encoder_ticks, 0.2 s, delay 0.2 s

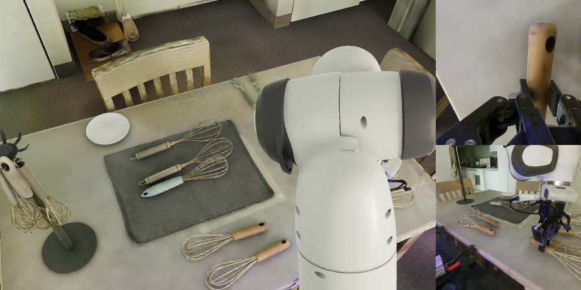R joints -3 31 -36 -132 18 150 54, 344 -350 30, -19 -5 -98, 94 -30 -16, 24. Camera -28 204 958, 59 -24 -77, -37 -93 0
2012,2398,1639,541,2253,3758,2658,24

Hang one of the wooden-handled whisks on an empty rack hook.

2127,2151,1532,495,2130,3588,2709,0
